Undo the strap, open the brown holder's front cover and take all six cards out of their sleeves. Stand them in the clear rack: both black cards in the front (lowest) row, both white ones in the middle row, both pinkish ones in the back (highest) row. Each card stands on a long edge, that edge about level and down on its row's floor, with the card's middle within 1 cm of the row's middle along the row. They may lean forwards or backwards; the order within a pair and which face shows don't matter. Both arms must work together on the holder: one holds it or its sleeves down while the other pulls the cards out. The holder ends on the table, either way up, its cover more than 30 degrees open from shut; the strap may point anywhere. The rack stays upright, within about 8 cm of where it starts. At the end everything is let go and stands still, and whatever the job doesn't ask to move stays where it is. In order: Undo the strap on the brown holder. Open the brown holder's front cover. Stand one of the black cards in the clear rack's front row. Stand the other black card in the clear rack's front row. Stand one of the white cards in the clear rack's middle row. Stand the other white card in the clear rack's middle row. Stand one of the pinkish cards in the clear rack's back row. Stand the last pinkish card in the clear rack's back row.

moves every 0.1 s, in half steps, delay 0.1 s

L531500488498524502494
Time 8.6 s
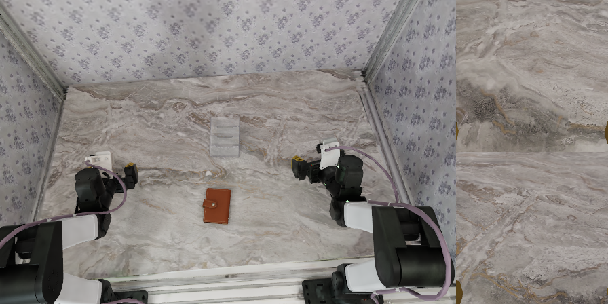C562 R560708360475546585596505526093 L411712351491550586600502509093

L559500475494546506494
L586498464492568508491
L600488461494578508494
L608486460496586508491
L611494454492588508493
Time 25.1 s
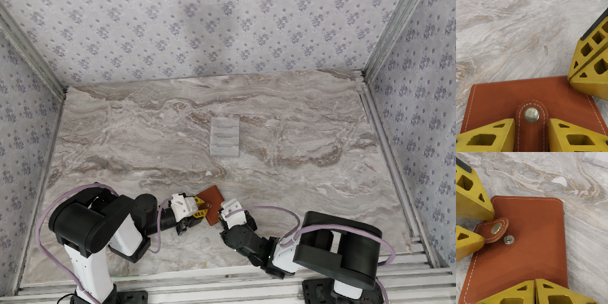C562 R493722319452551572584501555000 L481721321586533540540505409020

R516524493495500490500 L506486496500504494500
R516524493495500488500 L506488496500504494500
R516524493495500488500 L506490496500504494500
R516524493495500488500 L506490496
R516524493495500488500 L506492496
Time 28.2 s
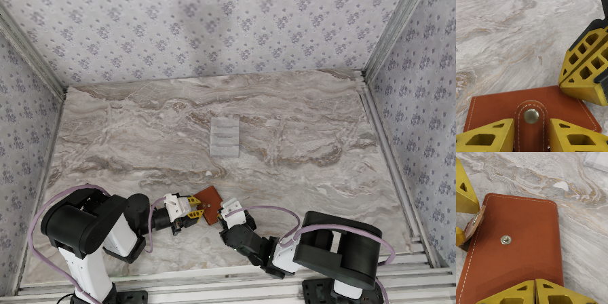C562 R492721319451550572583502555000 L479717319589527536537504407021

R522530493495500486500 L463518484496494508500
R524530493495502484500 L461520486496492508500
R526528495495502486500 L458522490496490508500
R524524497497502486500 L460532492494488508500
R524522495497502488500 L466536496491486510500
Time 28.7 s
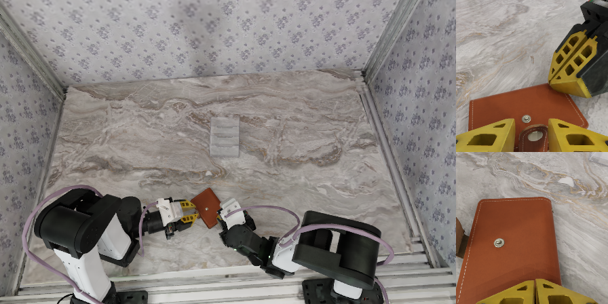C562 R491722318450551570583503556000 L474715315591524534533506406020

R524522495497502488500 L472540499487486511500
R524522495497502488500 L476544501485484513500
R524524497497502488500 L476546503483482513500
R524522497497502488500 L476546505481482513500
R524522495497502488500 L476546505481482513500
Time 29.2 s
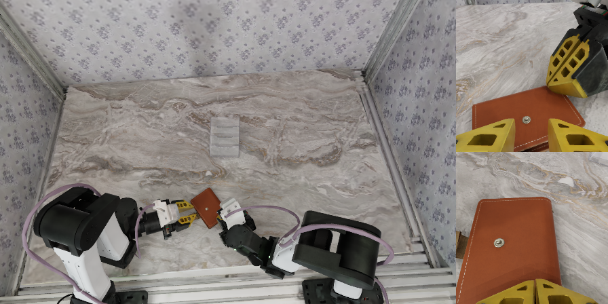C562 R491722318450551570583503556000 L474714315592522533532509406020

R524522495497502488500 L478546505481482513500
R524522495497502488500 L480544507483484511500
R524522495497502488500 L486536507485486509500
R524522497497502488500 L490524507490490507500
R524524495497502488500 L494514506494494506500
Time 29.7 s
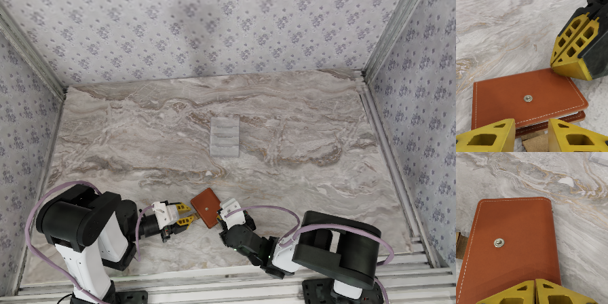C562 R491722318450551570583503556000 L472718315589528537537505407020

R524524495497502488500 L498506502
R522522495497502488500
R524522495497502488500 L502490502
R524524495497502488500 L502488502
R522524495497502488500 L504488502
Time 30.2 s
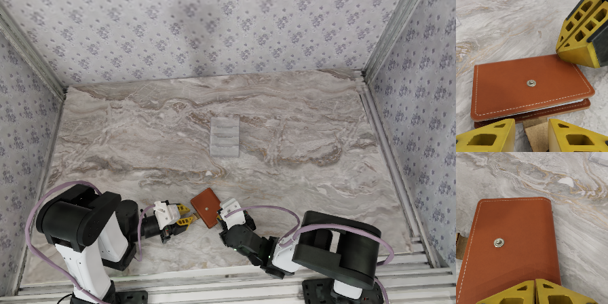C562 R491722318450551570583503556000 L471721315587532538539502408020

R524524495497502488500 L504490502
R524524495497502488500 L502492500
R522522495497502488500 L502492500
R524524495497502488500 L502494500
R524524495497502488500
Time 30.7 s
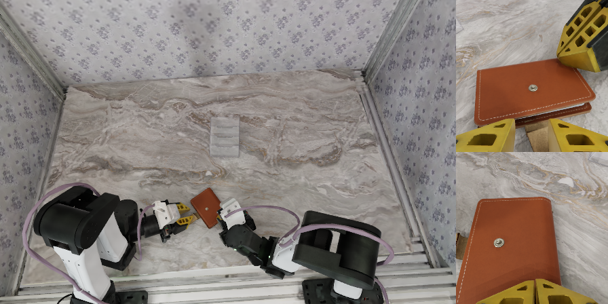C562 R491722318450551570583503556000 L471720315587531538539503408020

R524524495497502488500
R524524495497502488500
R522512495497502488505 L502498498500500498522
R522500495499504490500 L502500498500500498522
R524488495498504492500 L502500500500500498513
R522478497500504494500
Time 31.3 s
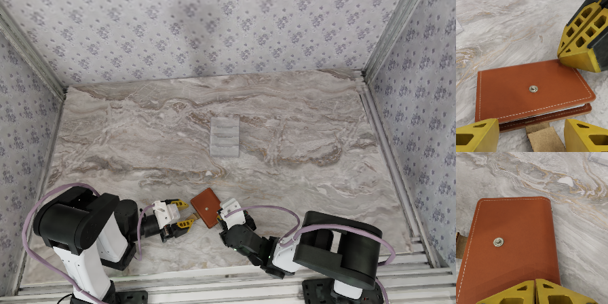C562 R492722318451552570583502556000 L471719315587530539539504408041

R517472483 L502502498494496506500
R510468470 L502504498489490511500
R502468456504504504500 L498504500483484519500
R495460448508506508500 L498512498479480523500
R481442451511508519500 L492528496473476527500
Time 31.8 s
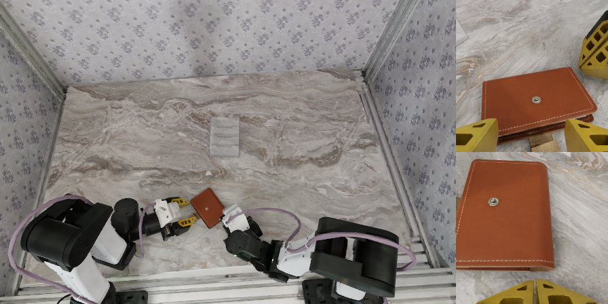C562 R497726312457561566581494558000 L472716316586532541541506409041

R476430457513512527500 L488542495466474530500
R479432479513514529500 L484544497464472532500
R480434497511514529500 L486534501468472530500
R479436511511514529500 L488528505470472530500
R473434511510510531500 L488526505472470531500
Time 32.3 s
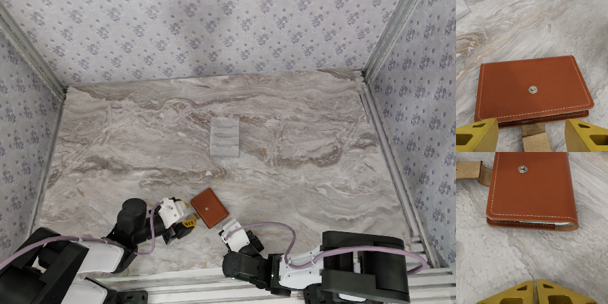C562 R497726303459562567581491558000 L472717314576548544550502413041

R469432510512508533500 L486524505479476525500
R467430510512508533500 L484520507485482517500
R470438508510506531500 L484516507489486511500
R472452507507504524500 L491506510494490508500
R476468505505504518500 L495498512496492506500
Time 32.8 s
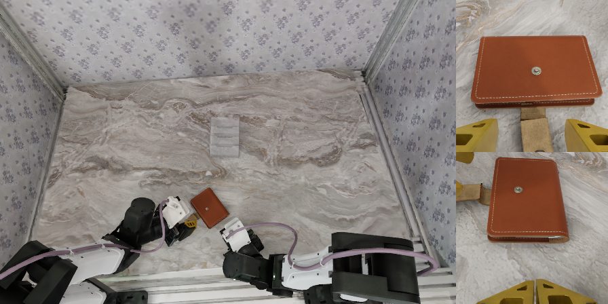C562 R496720304457557570583495555000 L471721314567560545556499417041

R480478503503502514500 L497496512498492504500
R482484501501500510500 L499492510500494502500
R486488501502498508500 L500494506
R490494501 L502496502
L502496502
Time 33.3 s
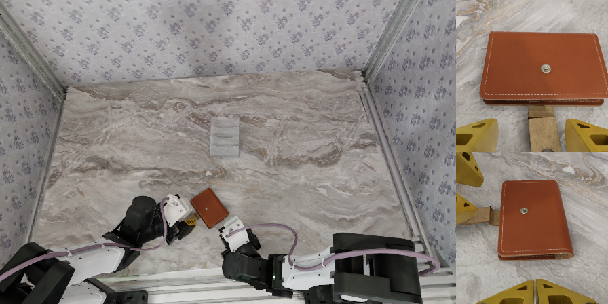C562 R494717305454553572584499554000 L470721315564562546559499420041

L502496500
R502506498
R502506500
R502506498
R502506498
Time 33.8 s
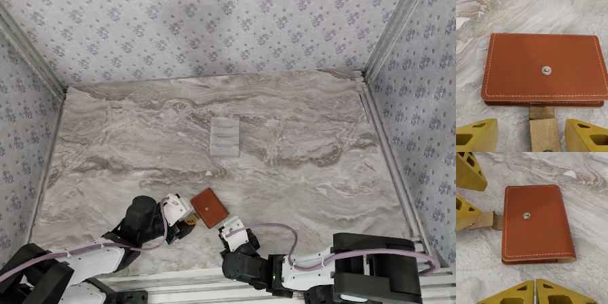C562 R494716305454552572584501554000 L470721315564561547560499420041

R502506498
R502506498
R502506498
R502506498
R496508498498492498500 L506506498502494500500
R490510497498484498500 L510512495502488500500
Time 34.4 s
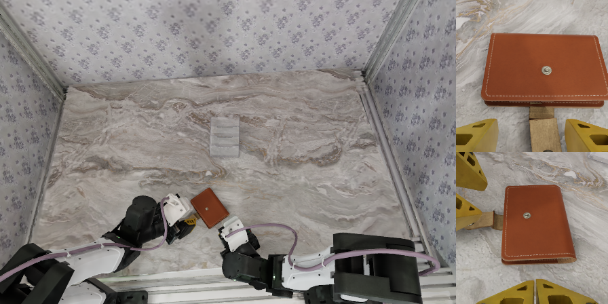C562 R493716305453552572584500555000 L470721315564561547560499420041

R486512495498476498500 L512518495502482500496
R486514495498472498500 L506526496500474500500
R494514496498480498500 L494534498498476500500
R498512494498486498500 L486532501500480500500
R502510494498492498500 L484528507502484500500
